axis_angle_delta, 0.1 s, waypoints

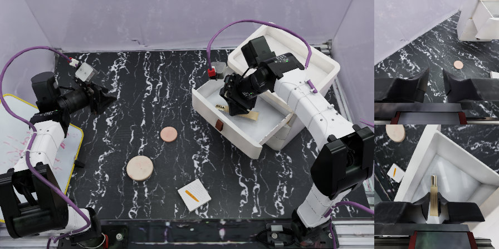R 327 -112 193, 17 55 -82, 95 -32 -1, 21. L 384 260 202, 68 -68 -27, -71 -70 -1, 40. Camera -180 0 950, 51 2 -86, 0 -100 -3

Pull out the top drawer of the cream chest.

right position: -0.5 0.3 0.3; rotation: 0.83 -0.37 0.42 2.3; gripper: 0.0
left position: -0.2 0.4 -0.1; rotation: -0.26 0.45 -0.85 3.0; gripper: 4.0
